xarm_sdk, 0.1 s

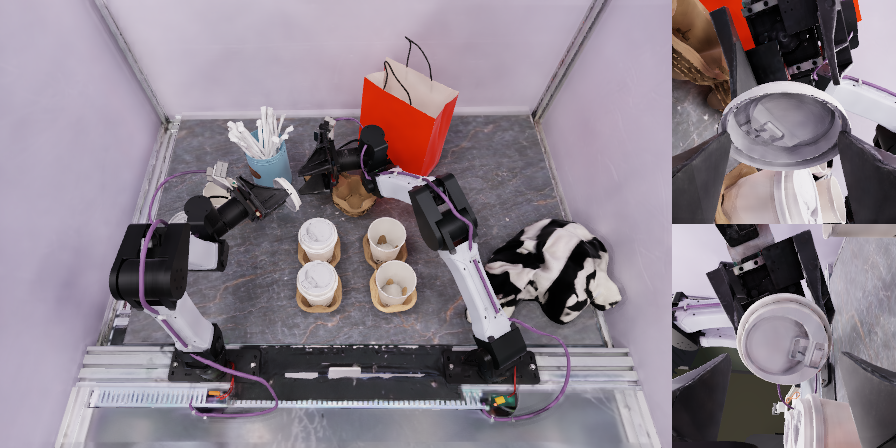R 402 114 155, -23 97 6, 9 8 -99, 85. L 357 161 156, 68 -73 2, -35 -30 89, 79. Camera -172 4 953, 49 3 -87, 1 -100 -3
right.set_servo_cartesian([401.8, 113.9, 155.3, -86.8, -6.0, 12.8])
right.set_gripper_position(840)
left.set_servo_cartesian([356.6, 161.4, 155.6, 88.5, -27.1, 43.7])
left.set_gripper_position(785)

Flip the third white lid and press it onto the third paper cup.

right.set_servo_cartesian([399.0, 115.7, 154.3, -86.8, -5.9, 12.9])
right.set_gripper_position(850)
left.set_servo_cartesian([356.5, 161.4, 155.3, 88.6, -27.1, 43.6])
left.set_gripper_position(824)
